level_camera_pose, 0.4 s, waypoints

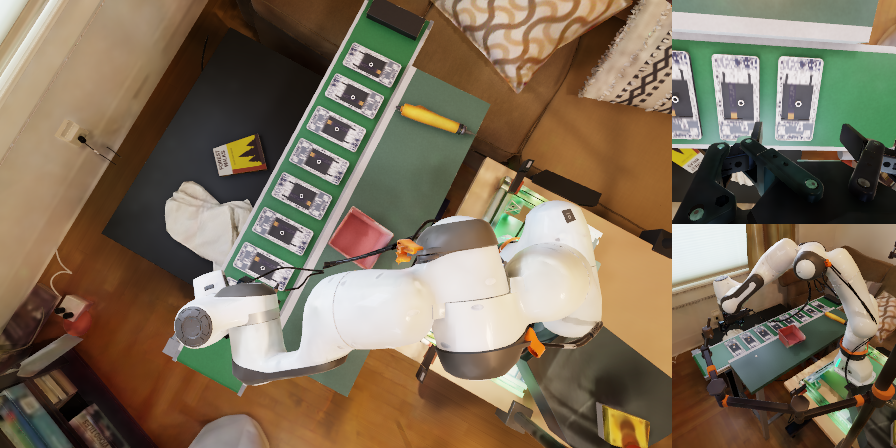R -241 1021 -105, 0 100 0, -46 0 -89, 89. Camera 1407, 0 100 10, 100 0 0
R440755224500600500454500411089

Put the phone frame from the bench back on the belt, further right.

done
